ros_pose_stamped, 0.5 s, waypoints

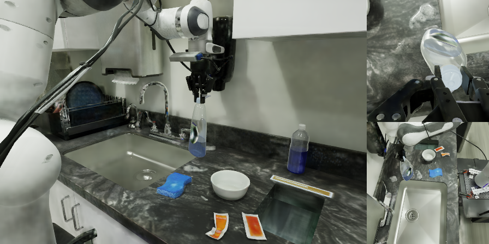R 653 0 252, -3 0 -100, 29 96 -1, 31. Camera -113 -431 422, 80 53 -28, 55 -84 -1
pose: {position: {x: 0.6528, y: -0.0002, z: 0.2519}, orientation: {x: -0.147, y: -0.989, z: 0.003, w: 0.013}}
gripper: {position: 0.0312}

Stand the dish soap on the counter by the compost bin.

pose: {position: {x: 0.6755, y: -0.0677, z: 0.2551}, orientation: {x: -0.125, y: -0.992, z: -0.002, w: -0.001}}
gripper: {position: 0.0004}
